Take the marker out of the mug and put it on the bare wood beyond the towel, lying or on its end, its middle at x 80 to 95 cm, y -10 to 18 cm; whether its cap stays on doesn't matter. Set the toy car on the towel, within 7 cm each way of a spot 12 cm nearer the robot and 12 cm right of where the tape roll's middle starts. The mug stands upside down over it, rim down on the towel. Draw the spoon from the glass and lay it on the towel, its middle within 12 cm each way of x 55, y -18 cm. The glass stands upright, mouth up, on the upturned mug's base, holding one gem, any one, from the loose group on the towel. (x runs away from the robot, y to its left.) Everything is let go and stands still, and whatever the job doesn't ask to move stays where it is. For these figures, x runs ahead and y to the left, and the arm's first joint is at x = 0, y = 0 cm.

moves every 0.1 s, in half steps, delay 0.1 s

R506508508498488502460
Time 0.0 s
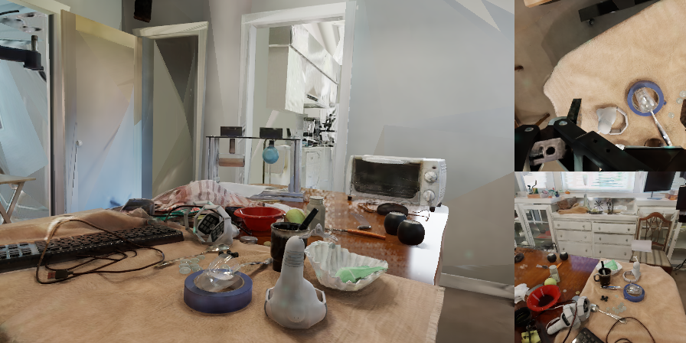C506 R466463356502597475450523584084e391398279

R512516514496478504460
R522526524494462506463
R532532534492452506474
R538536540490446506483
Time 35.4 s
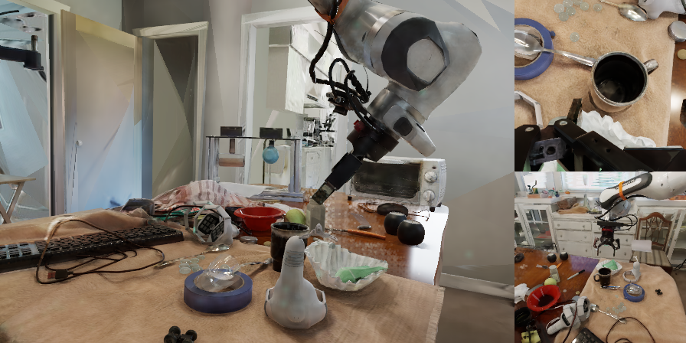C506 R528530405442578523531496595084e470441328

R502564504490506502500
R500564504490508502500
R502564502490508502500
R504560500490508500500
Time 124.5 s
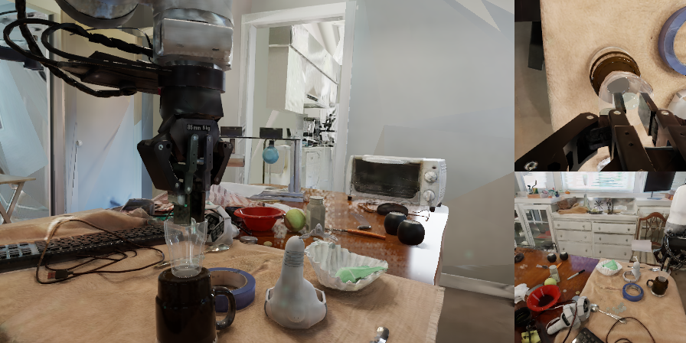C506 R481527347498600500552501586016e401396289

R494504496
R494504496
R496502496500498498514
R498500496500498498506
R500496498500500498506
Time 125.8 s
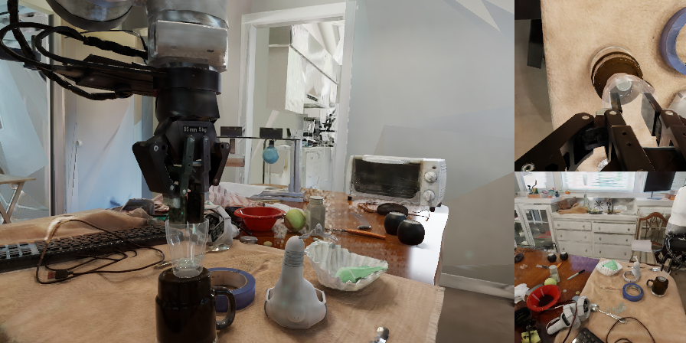C506 R480528346500600500552500586022e399396288

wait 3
R500478500
R500458500
R504432504500500502540
R506414508498498502540
R526410528498498504540
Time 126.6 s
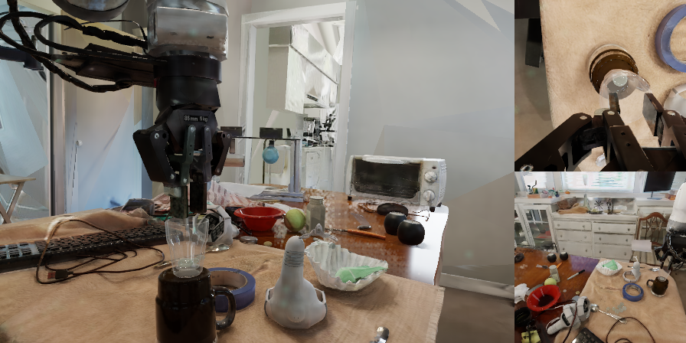C506 R481522347501600501552499586034e397396287

R546414546498498504536
R544440544498500506526
R536466536496500508517
R524488526496500510508
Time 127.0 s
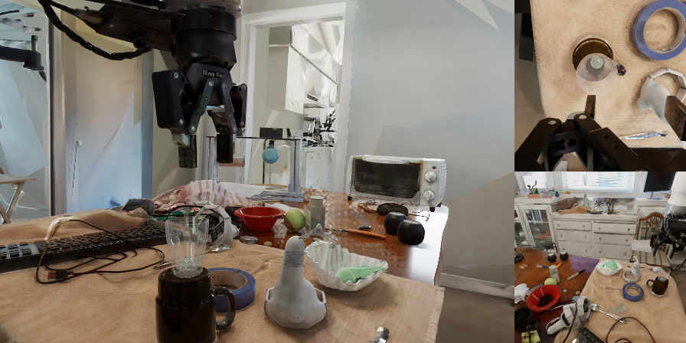C506 R487510352504600502551496586070e395397285

R518498520494500510500
R516498518494500510500
R516496518496500508500
R514498516496500508500
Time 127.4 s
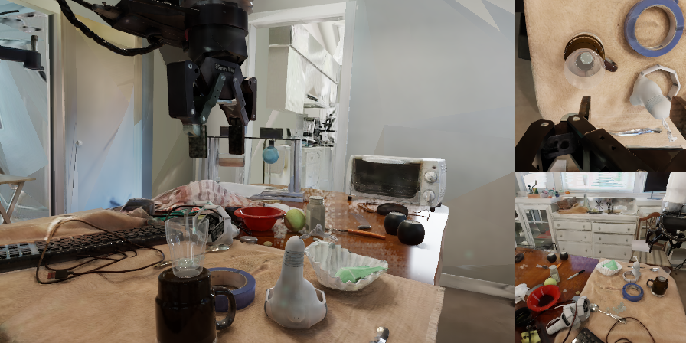C506 R489509354503600502551497586070e398396287

R508500512496500508500
R504502508496500508500
R502502506496500508500
R502502506496500508500
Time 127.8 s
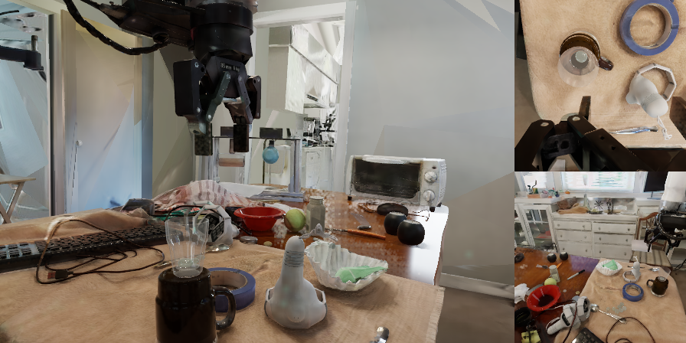C506 R490508355503600502552497586070e400396288

R502502506496500508500
R504502506496500508500
R504504506
R504504504
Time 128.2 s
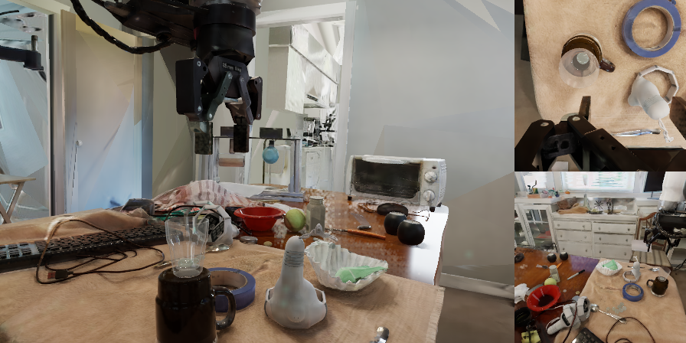C506 R490508356500600500552500586070e401396289

hold
hold
R498498496
R498496496
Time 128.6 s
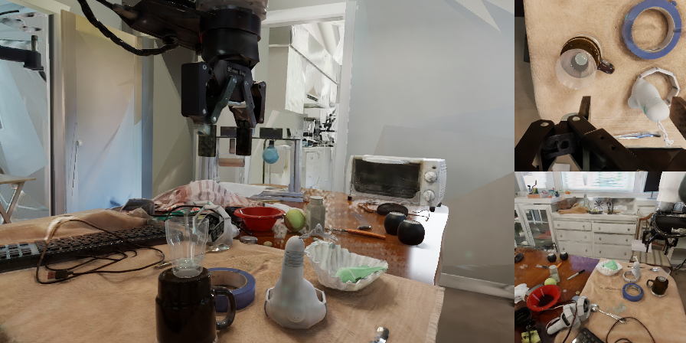C506 R490509356498600500552501586070e403396290

R498496496
R498496496
R498496496
R496496496
R496496496
R496498496
R496500496
R496502496
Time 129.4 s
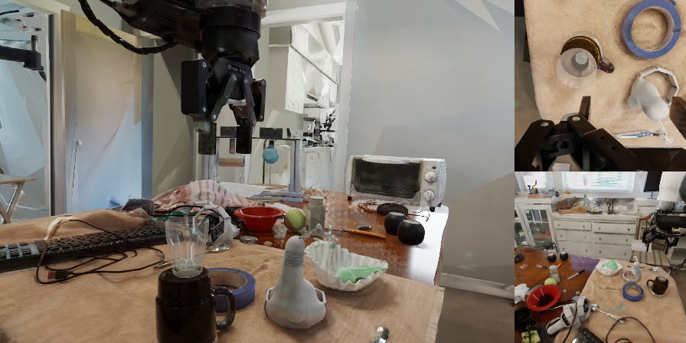C506 R490508356499600500552501586070e403396289

R496504498
R498504498
hold
hold
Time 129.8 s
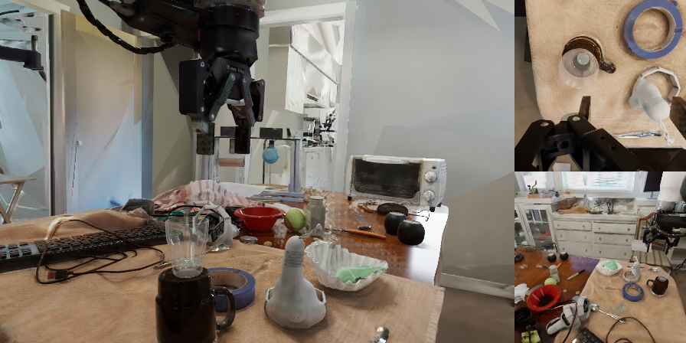C506 R490509356499600499552501586070e402396289

hold
hold
hold
hold
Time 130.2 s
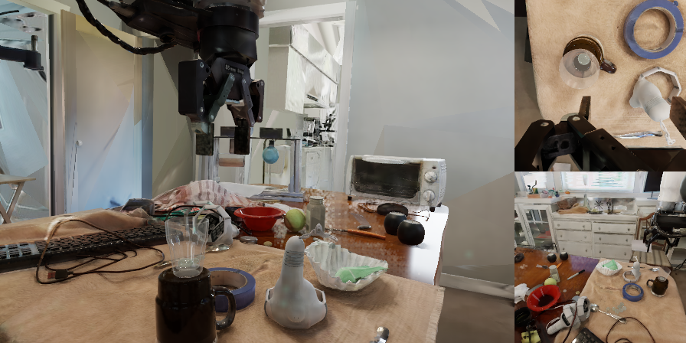C506 R490509355499600499552501586070e402396289

hold
hold
hold
hold
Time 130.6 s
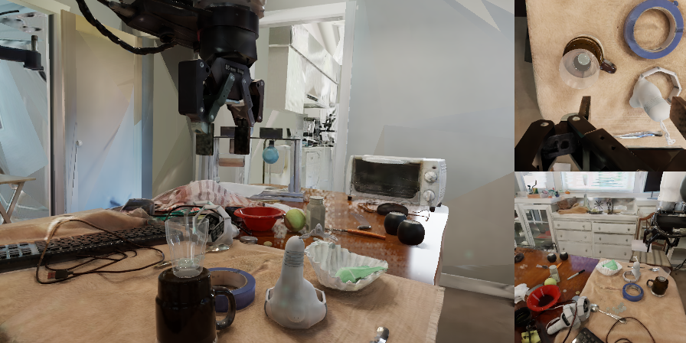C506 R490509355499600499552501586070e402396289

hold
hold
hold
hold
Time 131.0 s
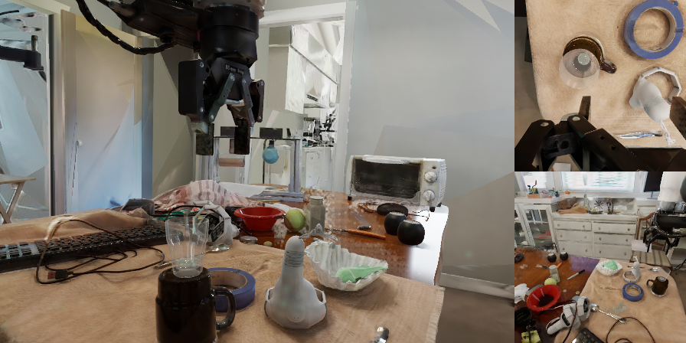C506 R490509356499600499552501586070e402396289

done
